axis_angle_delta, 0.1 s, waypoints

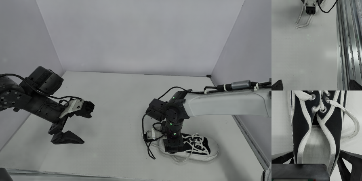R 204 -145 49, 5 -10 -99, -100 -1 -5, 76. L 175 179 193, 3 -66 -75, -100 -2 -2, 92. Camera -89 3 594, 75 1 -66, 2 -100 1

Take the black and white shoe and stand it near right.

right position: -1.4 -2.2 0.6; rotation: -0.87 0.50 -0.01 6.4; gripper: 3.6
left position: 0.0 0.0 0.0; rotation: 0.64 -0.73 -0.26 0.4; gripper: 9.3
